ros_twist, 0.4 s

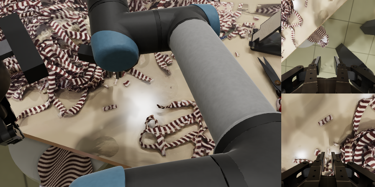R 622 214 57, 0 0 -100, -6 100 0, 14. L 324 254 301, 1 -1 -100, -67 -74 0, 28. Camera 163 -2 768, 50 16 -85, 31 -95 0

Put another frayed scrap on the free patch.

right_twist: {linear: {x: 0.001, y: -0.001, z: -0.009}, angular: {x: 0.00, y: 0.00, z: 0.00}}
right_gripper: {position: 0.014}
left_twist: {linear: {x: 0.000, y: 0.000, z: 0.000}, angular: {x: 0.00, y: 0.00, z: 0.00}}
left_gripper: {position: 0.028}
